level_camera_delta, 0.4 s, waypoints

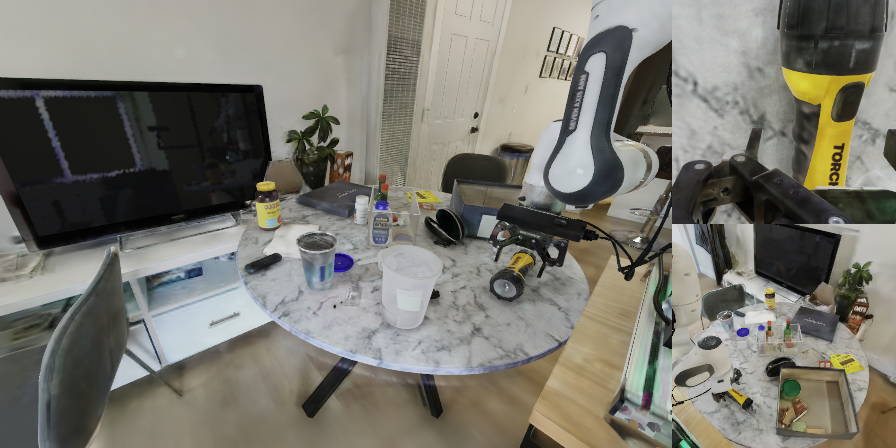R 450 386 548, -1 100 0, -71 -1 70, 88. Camera 430, 0 43 90, 100 0 0

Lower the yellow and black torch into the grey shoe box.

R502520502500499499500
